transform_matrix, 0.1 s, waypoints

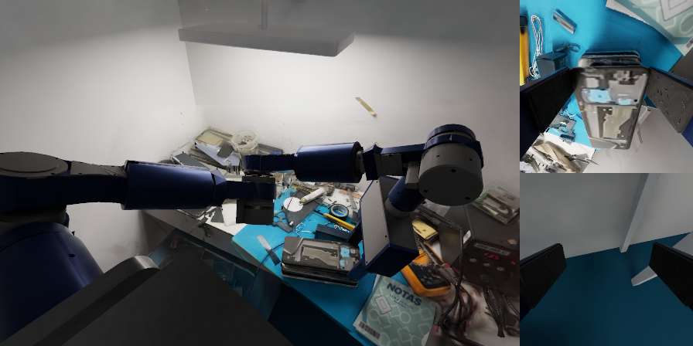R 570 -401 -213, 75 -2 -66, 0 -100 3, 86. L 463 94 66, 2 19 -98, -87 -48 -11, 71. Base. Head 41 38. Camera 101 37 526, 59 53 -61, 66 -75 -1
right matrix: 0.659 0.001 0.752 0.570 0.023 -1.000 -0.019 -0.401 0.751 0.030 -0.659 -0.213; gripper: 0.086
left matrix: 0.489 -0.872 0.019 0.463 -0.858 -0.477 0.188 0.094 -0.155 -0.108 -0.982 0.066; gripper: 0.071
base: 0.000 0.000 0.000
head: 0.720 0.660

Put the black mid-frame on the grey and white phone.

right matrix: 0.659 0.000 0.752 0.570 0.023 -1.000 -0.019 -0.401 0.752 0.030 -0.659 -0.212
left matrix: 0.486 -0.874 0.013 0.460 -0.860 -0.476 0.185 0.092 -0.155 -0.101 -0.983 0.057; gripper: 0.030
base: 0.000 0.000 0.001
head: 0.715 0.659
